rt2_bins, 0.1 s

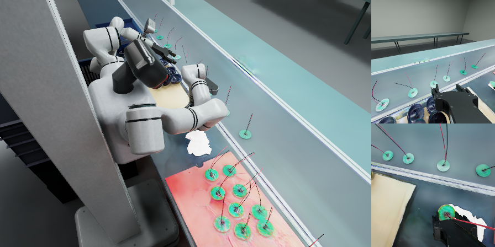R 299 63 52, 9 9 -99, 27 -96 -6, 56. L 335 422 198, 77 -29 -56, -37 -93 -2, 64. Camera -69 -610 869, 29 62 -73, 91 -42 0

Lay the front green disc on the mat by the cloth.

0 132 140 124 129 128 128 61 128 128 128 128 128 128 0
